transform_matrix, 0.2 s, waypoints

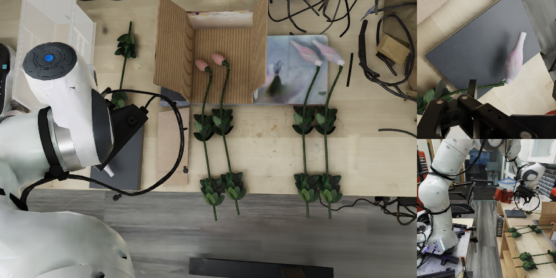R 549 361 129, -23 25 -94, -78 54 33, 88. Camera 469 -8 865, 12 15 -98, 2 -99 -15
matrix: -0.590 -0.775 -0.227 0.549 -0.804 0.538 0.253 0.361 -0.074 0.332 -0.940 0.129; gripper: 0.088

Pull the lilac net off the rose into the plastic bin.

matrix: -0.734 -0.630 -0.254 0.528 -0.680 0.679 0.279 0.360 -0.004 0.377 -0.926 0.119
